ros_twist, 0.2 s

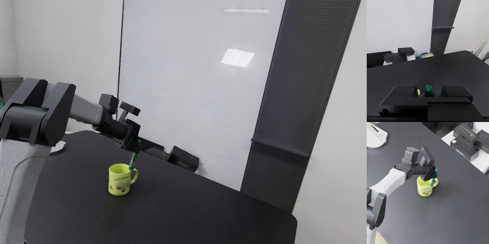R 533 134 189, 83 -30 -47, -32 -95 3, 14. Camera -99 -365 559, 86 43 -28, 48 -87 14

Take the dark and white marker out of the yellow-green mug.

twist: {linear: {x: 0.006, y: -0.131, z: -0.039}, angular: {x: -0.08, y: -0.23, z: 0.60}}
gripper: {position: 0.000}
